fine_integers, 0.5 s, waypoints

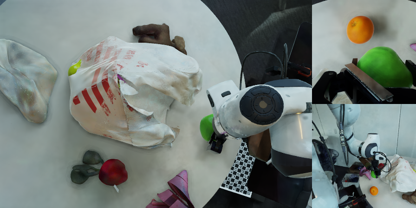R 354 216 184, 3 4 -100, -3 100 4, 75. Camera 472 361 1045, 7 -16 -98, -91 -41 0
35421,21645,18405,-448,31133,586,7539

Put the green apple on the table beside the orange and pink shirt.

31677,27854,8139,-1952,31201,208,3571
